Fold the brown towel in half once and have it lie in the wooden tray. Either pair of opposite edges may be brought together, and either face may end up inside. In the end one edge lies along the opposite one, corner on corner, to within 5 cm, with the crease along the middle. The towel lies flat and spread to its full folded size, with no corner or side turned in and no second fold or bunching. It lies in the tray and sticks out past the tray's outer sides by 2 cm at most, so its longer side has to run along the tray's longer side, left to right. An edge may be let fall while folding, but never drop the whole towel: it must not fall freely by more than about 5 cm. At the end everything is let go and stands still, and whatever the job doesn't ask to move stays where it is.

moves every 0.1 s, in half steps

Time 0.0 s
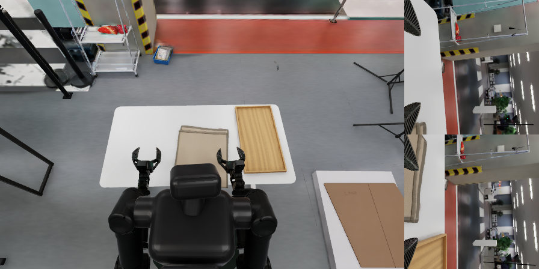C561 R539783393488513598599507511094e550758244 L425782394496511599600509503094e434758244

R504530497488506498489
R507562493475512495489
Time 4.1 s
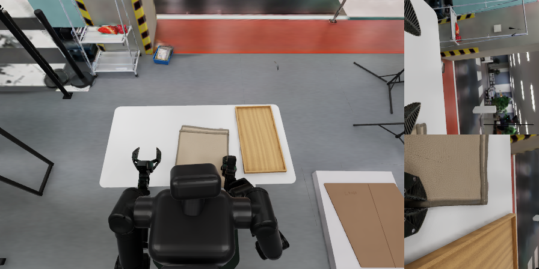C561 R544820390508555583599500490010e572761260 L425782394496511599600509503094e434758244

hold
hold
hold
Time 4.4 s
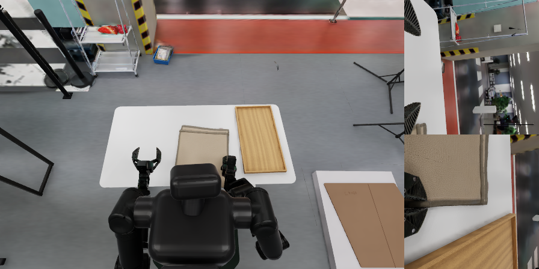C561 R544820390508555583599500490010e573761260 L425782394496511599600509503094e434758244

R506454511
R511408523500498500492
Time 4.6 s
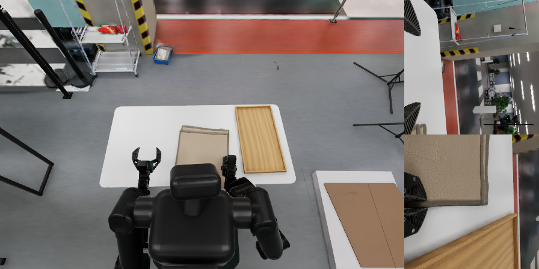C561 R544816390508557582600500490010e573761261 L425782394496511599600509503094e434758244

R518374542504496501492
R523374549506496499492
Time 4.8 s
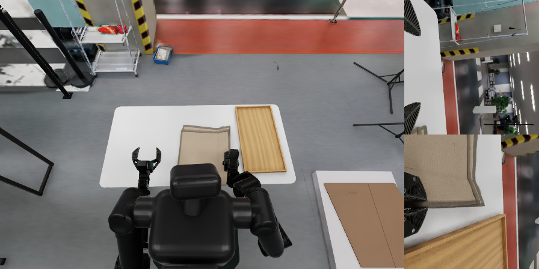C561 R545805393506557582600500492010e576761264 L425782394496511599600509503094e434758244

R530380559506496499492
R533384564506496499492
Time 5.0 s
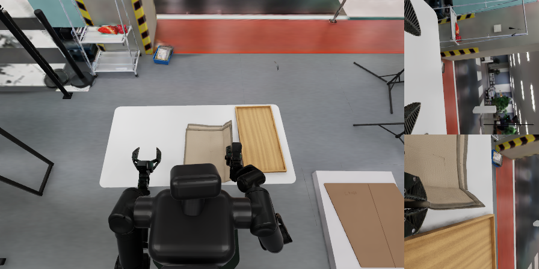C561 R547797397505557582600500494010e577761268 L425782394496511599600509503094e434758244

R540386571506496499492
R538388574504494499492
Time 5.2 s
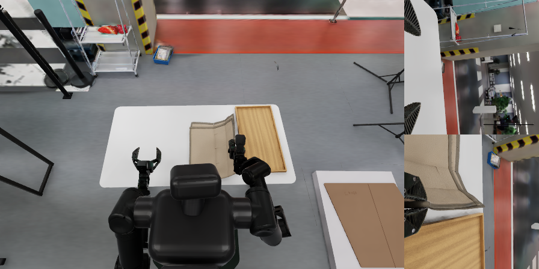C561 R551785404502557582600500497010e578762278 L425782394496511599600509503094e434758244

R541388577504496499492
R541388577506496501492
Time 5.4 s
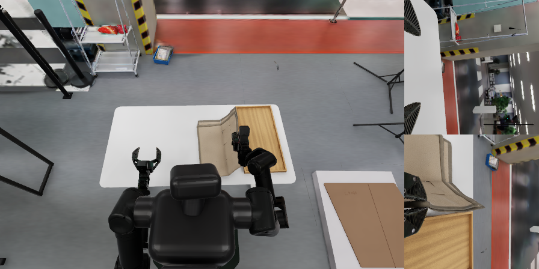C561 R554775411501557582600500499010e578762289 L425782394496511599600509503094e434758244

R538392576506496501492
R540394573504496501492
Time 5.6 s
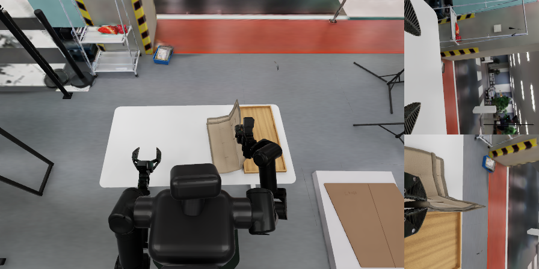C561 R558766418499556583600500502010e579759299 L425782394496511599600509503094e434758244

R524430547e529466567
R511466521e527480521
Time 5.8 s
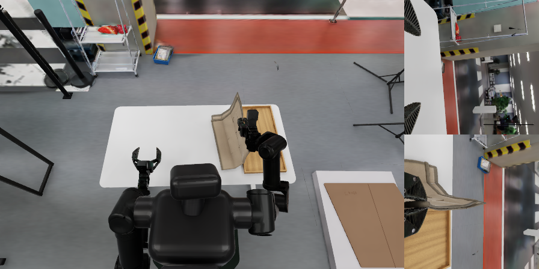C561 R560759422498555584600501502010e581757306 L425782394496511599600509503094e434758244

hold
hold
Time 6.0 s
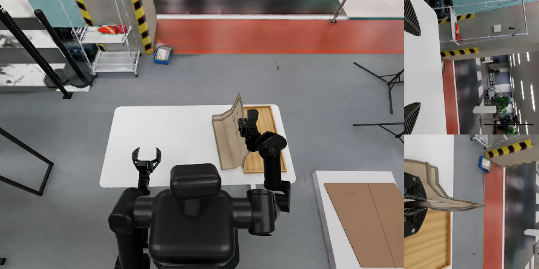C561 R560760422498555584600500502010e582756306 L425782394496511599600509503094e434758244

hold
hold
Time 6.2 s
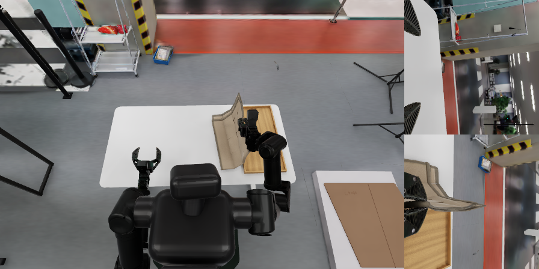C561 R560760422498555584600500502010e583756305 L425782394496511599600509503094e434758244

R531498502
R561496502
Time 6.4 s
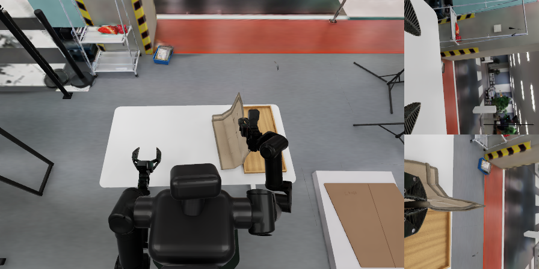C561 R562759422497555584600501503010e585755305 L425782394496511599600509503094e434758244

R585498501
R559500500e561468476
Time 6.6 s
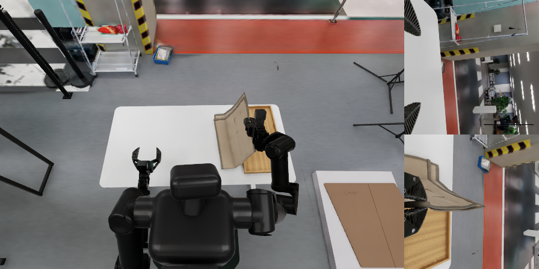C561 R568759422497555584600501503010e589753303 L425782394496511599600509503094e434758244

R559500500e561462474
R566504499
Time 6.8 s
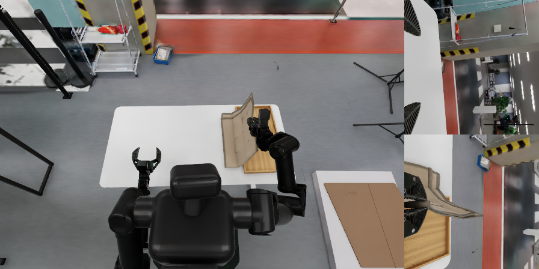C561 R575759423497554584600501503010e596749300 L425782394496511599600509503094e434758244

R581502501
R559500500
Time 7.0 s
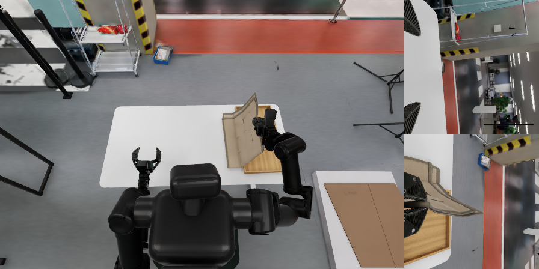C561 R580759423497555584600501503010e600747298 L425782394496511599600509503094e434758244

R559500500
R567500501
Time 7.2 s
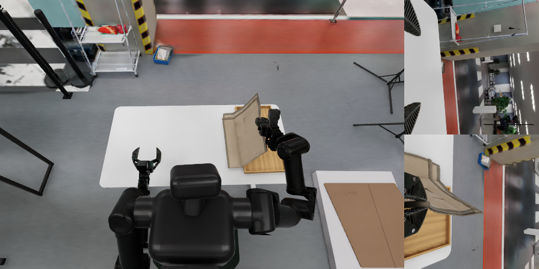C561 R586759423497555584600501503010e603744296 L425782394496511599600509503094e434758244

R585498503
R559498500
